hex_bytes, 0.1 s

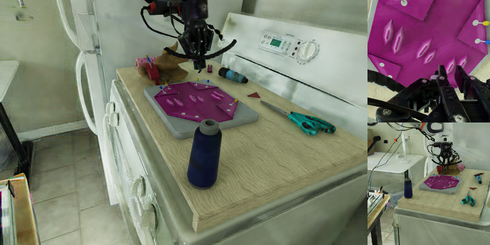R 54 177 601, 18 97 -16, 64 1 77, 20. Camera 348, 2 53 85, 100 -5 0

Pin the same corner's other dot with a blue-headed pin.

8C67B779F7FC7B08C8C8C
